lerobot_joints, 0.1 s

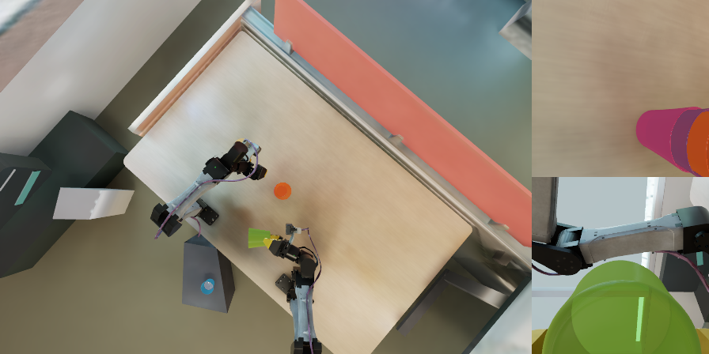R joints 39 68 32 36 -65 90, 138 -6 268, -23 97 0, 1 0 -100, 60. L joints -3 78 63 -43 25 -23, 333 223 181, 46 -44 -77, 8 -84 53, 92. Camera 280 123 1300, 4 3 -100, 66 -75 0
{"right_j1.pos": 38.7, "right_j2.pos": 68.0, "right_j3.pos": 31.6, "right_j4.pos": 36.5, "right_j5.pos": -65.0, "right_j6.pos": 89.6, "right_grip.pos": 65, "left_j1.pos": -3.0, "left_j2.pos": 77.9, "left_j3.pos": 62.8, "left_j4.pos": -42.5, "left_j5.pos": 24.7, "left_j6.pos": -22.5, "left_grip.pos": 99}

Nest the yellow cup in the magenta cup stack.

{"right_j1.pos": 44.9, "right_j2.pos": 64.6, "right_j3.pos": 28.4, "right_j4.pos": 30.6, "right_j5.pos": -68.2, "right_j6.pos": 84.6, "right_grip.pos": 60, "left_j1.pos": 0.1, "left_j2.pos": 78.0, "left_j3.pos": 62.6, "left_j4.pos": -48.0, "left_j5.pos": 14.8, "left_j6.pos": -12.3, "left_grip.pos": 100}
